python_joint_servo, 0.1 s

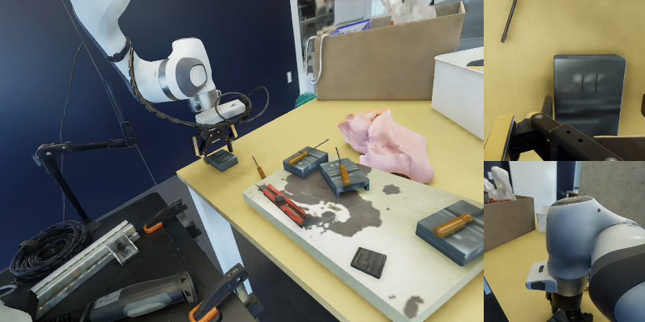R joints 13 40 14 -111 -16 148 -55, 538 272 28, -2 -1 -100, -100 -2 2, 87. Camera 294 -361 377, 39 78 -49, 81 -55 -22
arm.servo_j([0.219, 0.703, 0.237, -1.940, -0.278, 2.575, -0.951])
arm.gripper.move(0.087)

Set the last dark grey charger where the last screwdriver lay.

arm.servo_j([0.232, 0.738, 0.222, -1.914, -0.293, 2.607, -0.943])
